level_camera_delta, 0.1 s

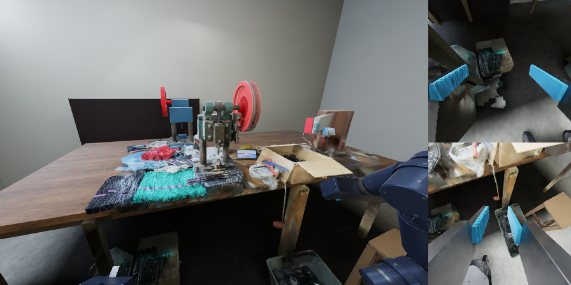R 424 344 431, 11 74 66, 99 0 -16, 27. L -396 773 437, 3 69 72, 100 -3 -2, 92. Base. Camera 463, 0 31 95, 100 -1 0

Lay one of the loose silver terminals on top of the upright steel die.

R500500500500500500499 L500500500 B505499511
